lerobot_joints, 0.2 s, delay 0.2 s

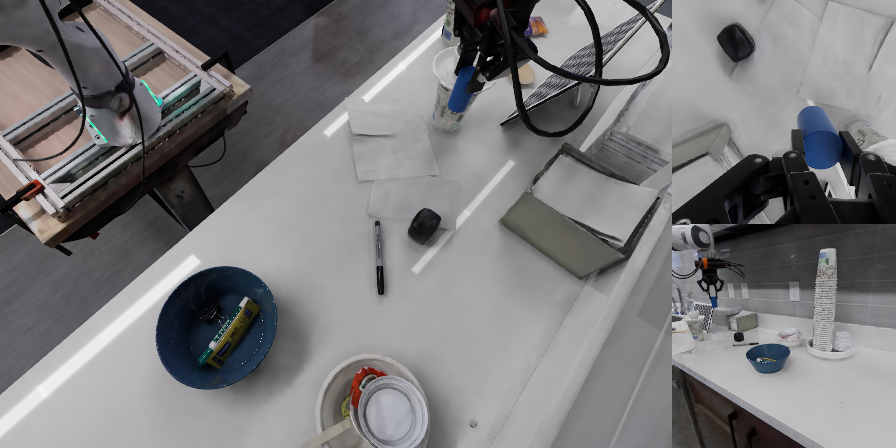R joints 14 30 14 -69 -6 97 -34, 641 292 260, -2 3 -100, -88 47 3, 30. Camera 773 -127 605, -30 34 -89, 74 67 0
{"j1.pos": 14.2, "j2.pos": 30.1, "j3.pos": 14.2, "j4.pos": -68.6, "j5.pos": -5.6, "j6.pos": 97.5, "j7.pos": -34.3, "grip.pos": 34}

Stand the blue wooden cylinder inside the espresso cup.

{"j1.pos": 25.0, "j2.pos": 34.8, "j3.pos": 15.0, "j4.pos": -62.0, "j5.pos": -8.8, "j6.pos": 95.4, "j7.pos": -21.5, "grip.pos": 0}
